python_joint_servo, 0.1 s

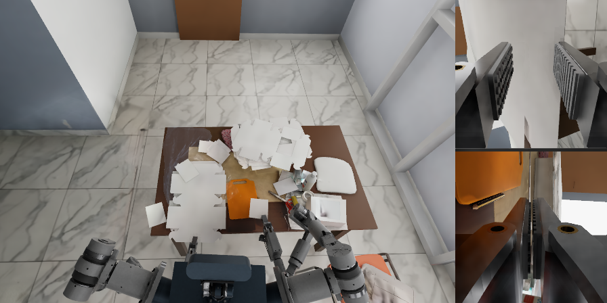R joints -49 95 -31 -119 -48 134 18, 325 -207 91, 95 20 -23, 22 4 97, 1. L joints 69 104 19 -100 48 123 -16, 214 134 26, 91 -5 -42, -42 2 -91, 29. Camera -115 -5 1318, 56 0 -83, 3 -100 3
right.servo_j([-0.863, 1.656, -0.542, -2.079, -0.838, 2.333, 0.306])
right.gripper.move(0.001)
left.servo_j([1.210, 1.823, 0.335, -1.752, 0.835, 2.146, -0.285])
left.gripper.move(0.029)

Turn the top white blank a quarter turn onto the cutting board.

right.gripper.move(0.000)
left.servo_j([1.208, 1.825, 0.329, -1.766, 0.835, 2.152, -0.270])
left.gripper.move(0.032)
